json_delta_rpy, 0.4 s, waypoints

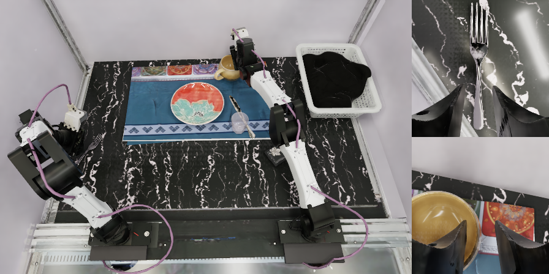R 697 -134 87, 90 3 -43, 14 -97 21, 31. L 302 486 63, 48 -24 -84, -46 -89 -1, 31. Camera -196 4 982, 50 2 -87, -1 -100 -3

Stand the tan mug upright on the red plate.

{"right": {"position": {"x": 3.0, "y": 3.2, "z": -2.1}, "rotation": {"roll": 0.2, "pitch": -0.6, "yaw": 0.0}, "grip": 0.36}, "left": {"position": {"x": -1.4, "y": 1.9, "z": -4.1}, "rotation": {"roll": -0.5, "pitch": 1.5, "yaw": -0.5}, "grip": 0.35}}
